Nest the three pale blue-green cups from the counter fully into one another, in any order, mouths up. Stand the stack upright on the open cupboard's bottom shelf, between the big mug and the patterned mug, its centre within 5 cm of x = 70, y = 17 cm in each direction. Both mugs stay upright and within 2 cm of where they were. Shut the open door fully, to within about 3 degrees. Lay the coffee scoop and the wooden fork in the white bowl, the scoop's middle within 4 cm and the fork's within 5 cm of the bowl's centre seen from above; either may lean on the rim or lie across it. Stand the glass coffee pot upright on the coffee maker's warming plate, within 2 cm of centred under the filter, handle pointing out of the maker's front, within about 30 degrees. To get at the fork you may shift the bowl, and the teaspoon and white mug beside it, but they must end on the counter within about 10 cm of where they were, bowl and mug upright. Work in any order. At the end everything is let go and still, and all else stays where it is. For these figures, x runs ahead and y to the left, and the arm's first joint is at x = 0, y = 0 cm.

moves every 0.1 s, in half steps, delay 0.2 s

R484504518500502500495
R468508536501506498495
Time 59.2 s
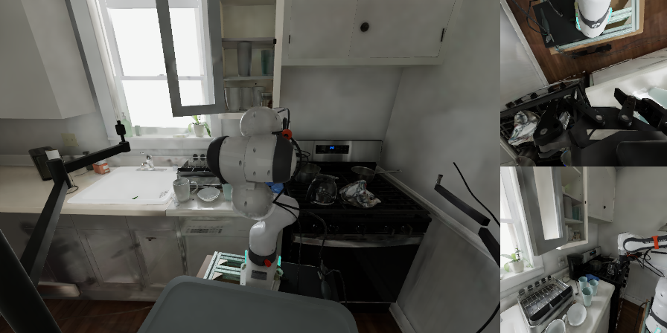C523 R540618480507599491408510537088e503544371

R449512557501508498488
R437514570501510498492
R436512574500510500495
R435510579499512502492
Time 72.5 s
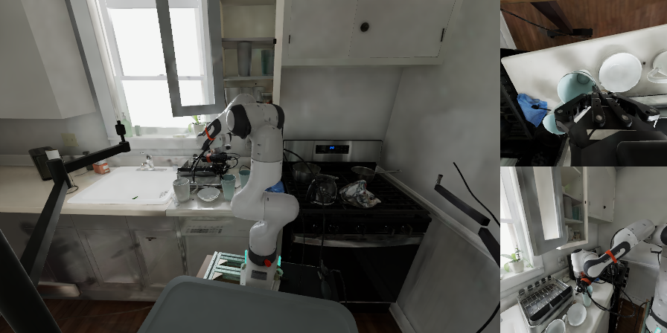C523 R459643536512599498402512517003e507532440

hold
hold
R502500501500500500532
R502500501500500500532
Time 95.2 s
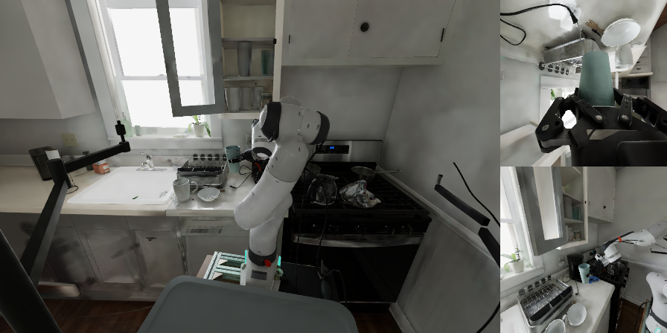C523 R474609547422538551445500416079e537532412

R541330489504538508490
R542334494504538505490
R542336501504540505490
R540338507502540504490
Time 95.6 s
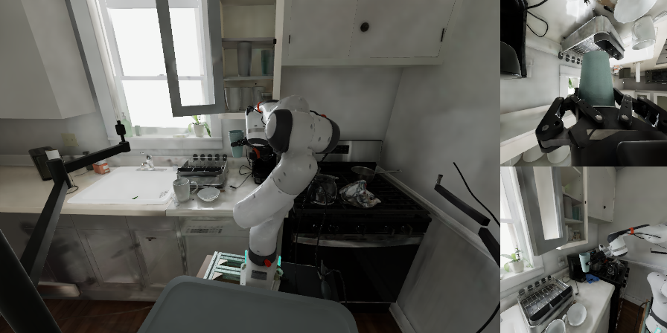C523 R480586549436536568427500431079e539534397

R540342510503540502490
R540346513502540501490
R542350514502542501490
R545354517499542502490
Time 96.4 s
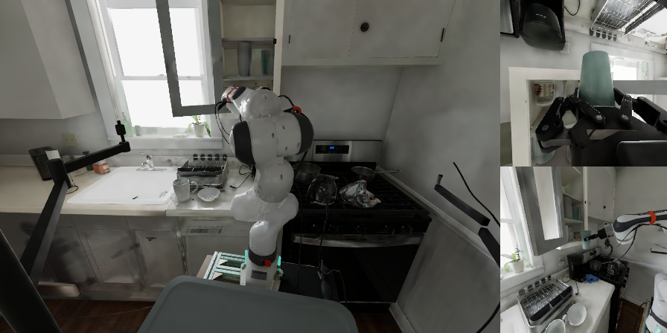C523 R493539556473531591404499472079e515535385

R523454503491516498490
R517482498491508498490
R512500494491504496490
R509508492491502496490
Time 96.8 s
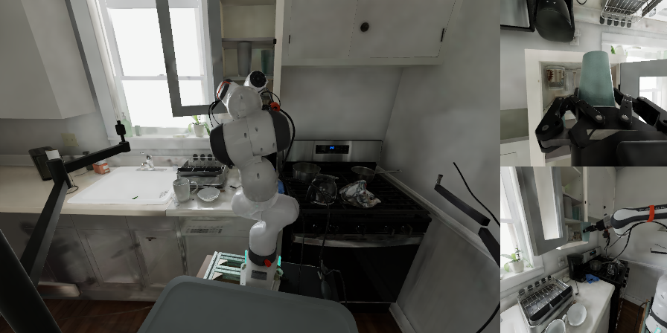C523 R496525558485530594401498485078e502535387

R506510492491502496490
R506510492491500496490
R504508491492500497490
R502506491494500498490
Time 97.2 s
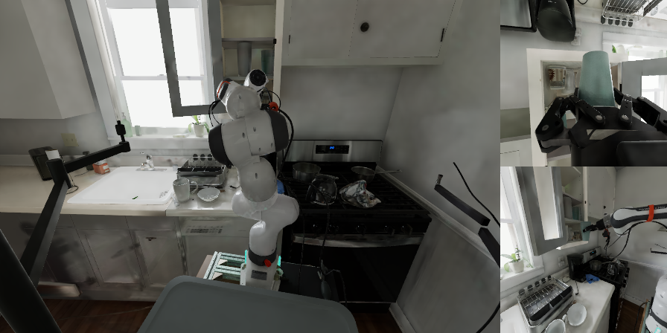C523 R497524559486531594401498486078e501535387

R499504492
R498504493
R498502496
hold
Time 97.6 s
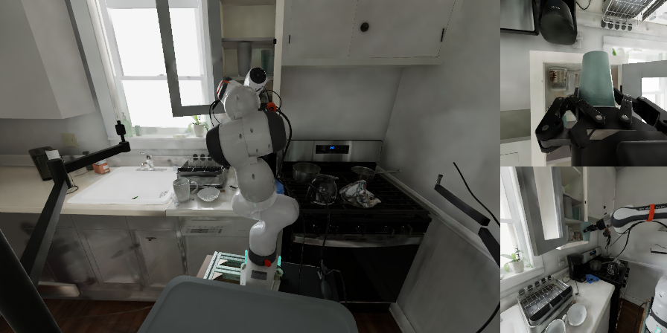C523 R497525558487533593401499486078e500536387

R502504501
R502504501
R502504501
R502504501
R502504501
R502504501
hold
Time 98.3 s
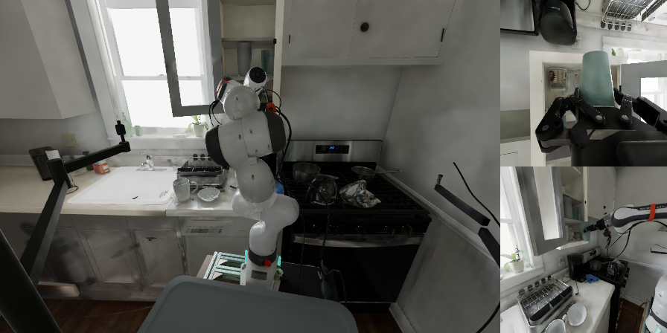C523 R497525557487534593401499486078e500536387

hold
hold
hold
hold
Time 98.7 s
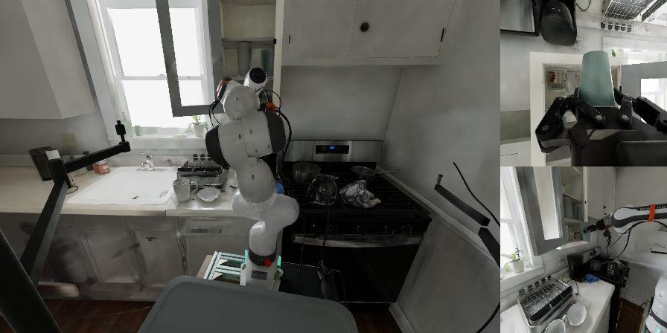C523 R497526557487534593401499486078e499536387

R505498524501506498490
R510498546500512500490
R516496575501518498490
R519492597503522500490
R518488602502522501490
R518484609503520502490
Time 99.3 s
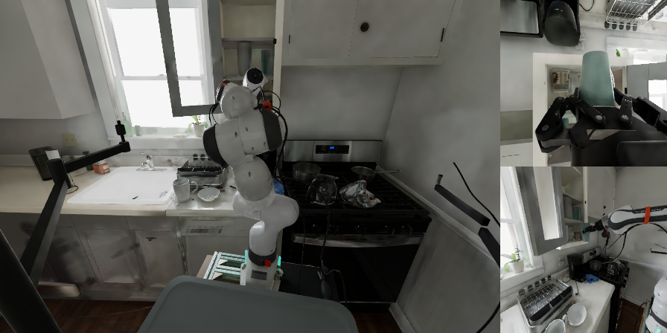C523 R499527562493535594400500492078e497535391

R518480609503518502490
R512478587503512502490
R509478587503508502490
R508478589503506502490
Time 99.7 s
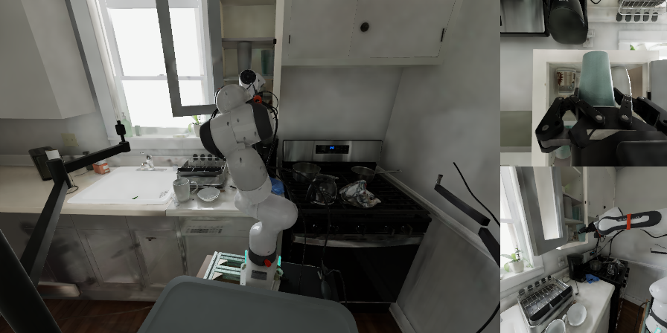C523 R502528575504535593400500504078e492533404

R506478598505504504490
R507478603505504504490
R508478602505502504490
R507476593505502504490
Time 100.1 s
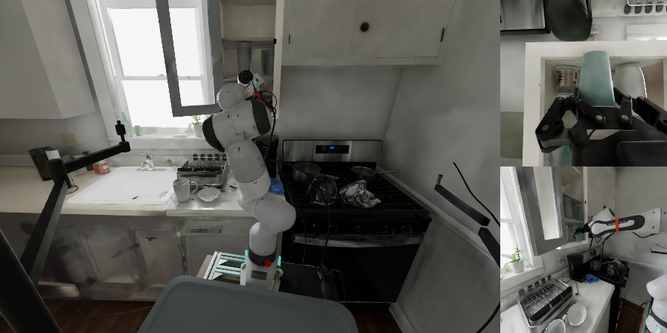C523 R504528587508536593400501508078e492532415

R505476579505500504490
R503476552504498505490
R500480540504498505490
R499482534
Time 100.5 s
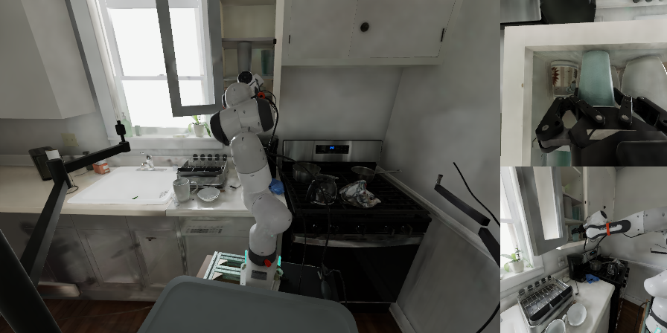C523 R505529599511535593401501511079e496532427

R497484533
R498486529
R498492519
R499498512
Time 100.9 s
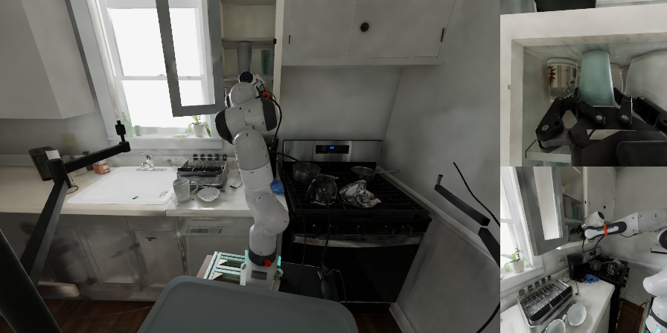C523 R505529604510535593401500510078e499532432

R498504506
R498510506
R498510503
R498510503
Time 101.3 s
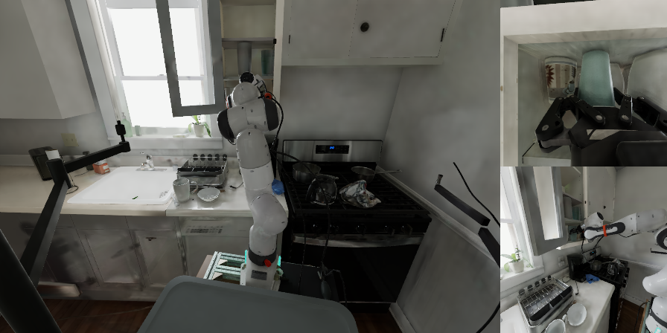C523 R506529606509534594400500510078e501532433

R499510502
R499510502
R499510502
R499510502
R499510502
R499510502
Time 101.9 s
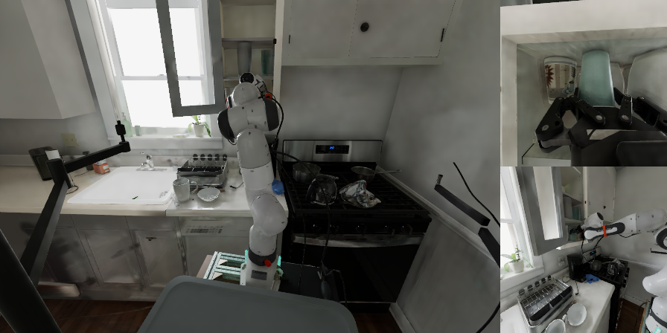C523 R505529606509534594400499510078e501532434

R499510502
R500510500
R500510500
R500510500
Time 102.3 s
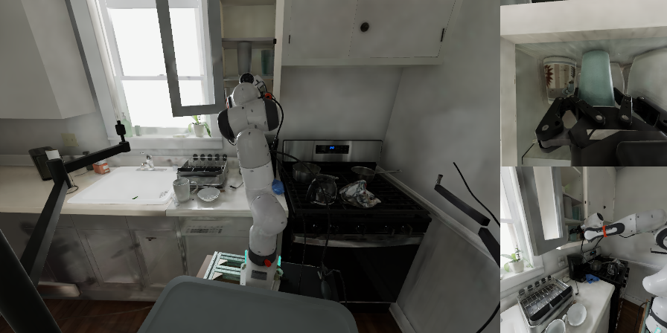C523 R505529606509533594400499510078e501532434

R500510500
R500510500
R500510500498502499514
R500510500498502499510
R497508475497502500510
R494498448500502500505
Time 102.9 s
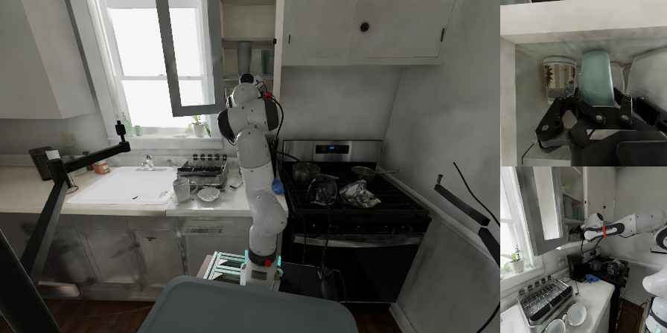C523 R505529606509533594400499510081e501532433

R493474420
R492458401507502498500
R495454408506502495500
R495456401506502495500
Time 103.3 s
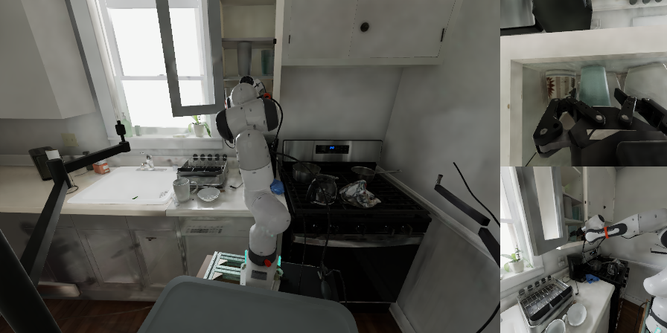C523 R504535601508537593401497510088e499531429

R496462396505502496500
R497468408
R485472408501500496500
R471474405
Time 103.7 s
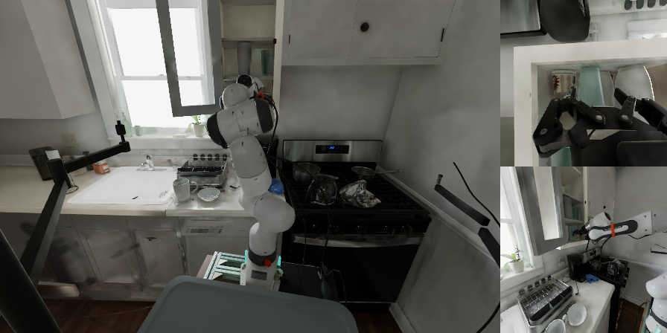C523 R502532588509535593401498510088e493532416

R467476412498498496500
R449476418497496498500
R437476424494494498500
R425476430493492500500
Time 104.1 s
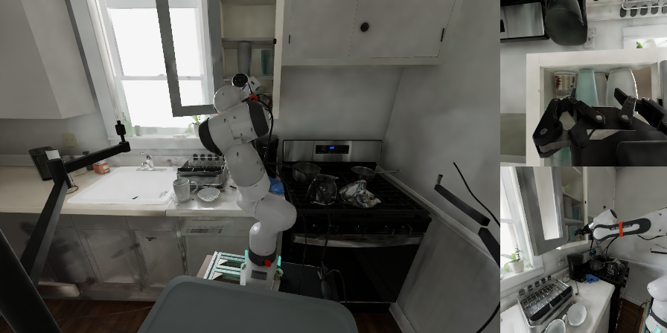C523 R498532579510536593401499511088e489534408

R444474445496494502500
R442472448496494502500
R436474449495494504500
R421474445492494504500
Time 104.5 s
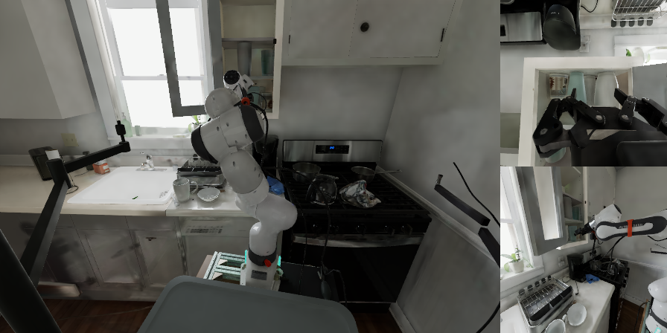C523 R488532571508539592400501508088e486536400

R434472455495494504500
R427468454495494504500
R421468455495492504500
R408466453493492502500
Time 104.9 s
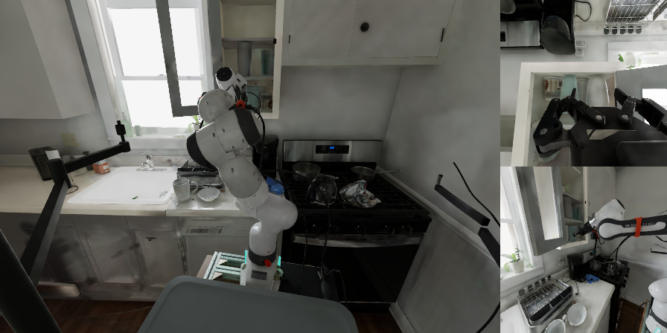C523 R480532565507543590400501507088e483538396

R425464463496492502500
R422462461496492502500
R419464458495492504500
R408464453492490504500
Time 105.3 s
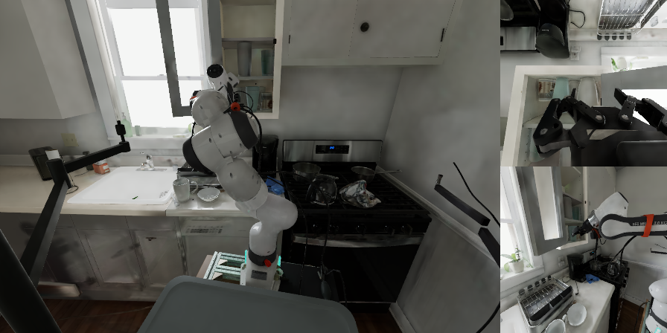C523 R468532560505547588400501505088e481541392

R425464460495492504500
R421462458496492502500
R418462455495490504500
R406464451493490502500
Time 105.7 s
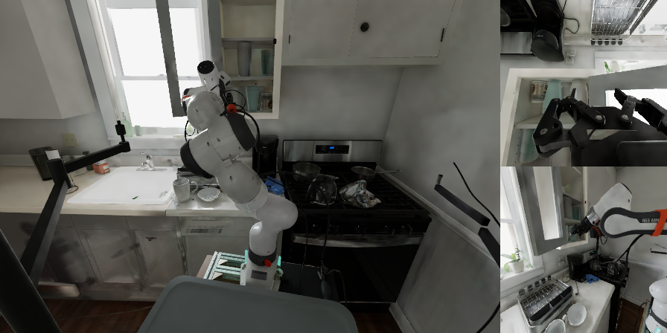C523 R459532555503551586400501503088e480542390

R423462459496492502500
R420462457496492502500
R418462455494492501500
R408462450493490502500
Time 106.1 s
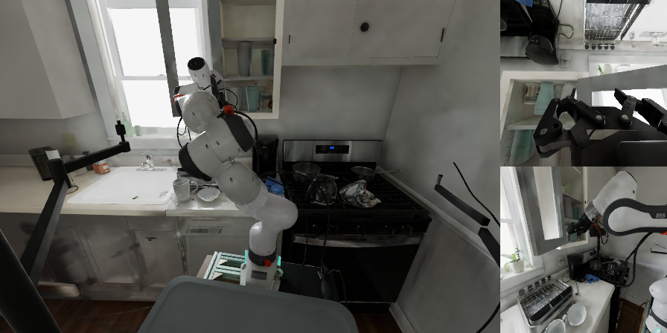C523 R449532550501554584400501501088e479543389

R426460459496492502500
R423458459496492502500
R417460460494492501500
R406460459494494501500
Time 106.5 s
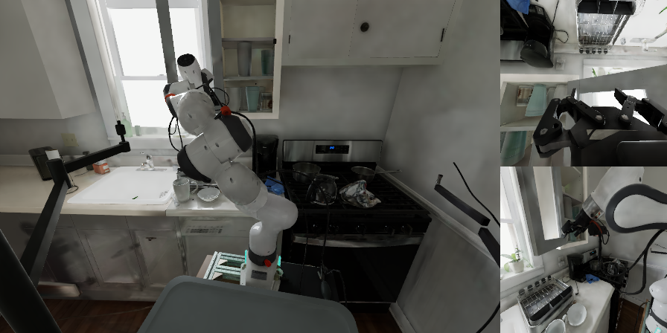C523 R438533545499557582400500498088e478543389

R424458467497494500500
R423456476499496502500
R418456483499498502500
R405456483497500500500
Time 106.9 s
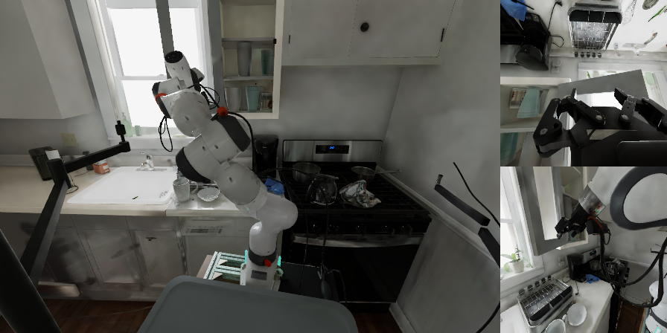C523 R427533540498560580400500497088e476544389

R422456486
R417452490502500501500
R413452492502502501500
R399452494502502501500
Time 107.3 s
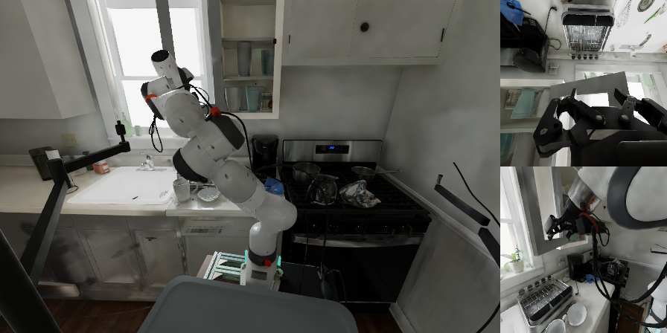C523 R416534538500562579400500500088e472545393

R419450494
R417448497503502502500
R416444499503504502500
R422444496503504502500
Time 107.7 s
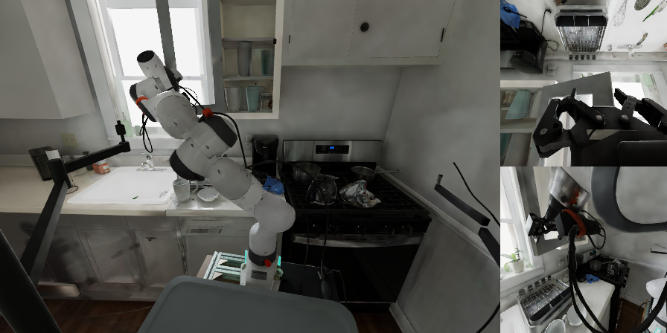C523 R405534539503562578400501503088e467547400

R448444513504504501500
R472442527504506501500
R485442519506504502500
R493444520507502500500
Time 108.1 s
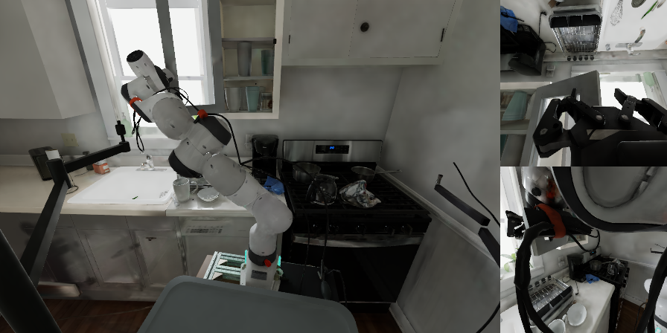C523 R397535542506563577400500508088e462549409

R493446512507500500500
R491448508506500499500
R489450502
R486450499504498501500
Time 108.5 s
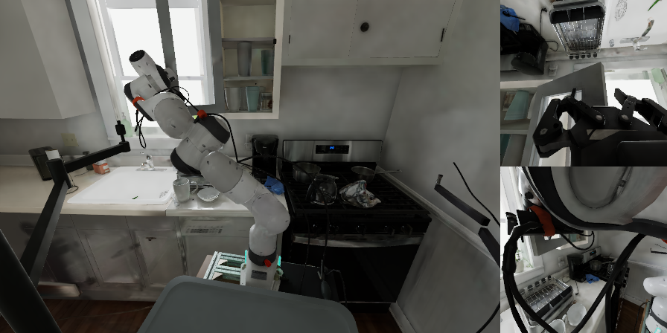C523 R399534549510563577401500513088e461550417

R485452496506496502500
R484452495506496502500
R484452495506496502500
R482452497506496502500
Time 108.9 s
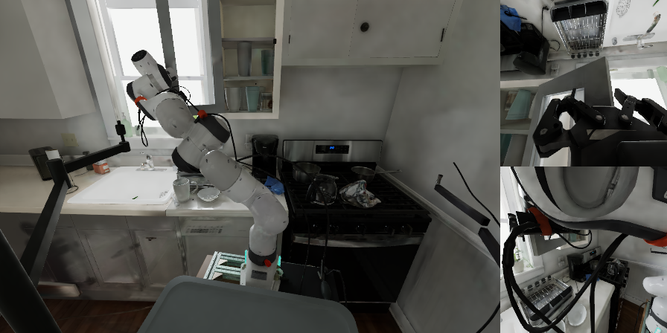C523 R401534552512563577401500515088e460551420

R482454497507496500500
R480454493506494499500
R483454489506494499500
R482454487504494501500
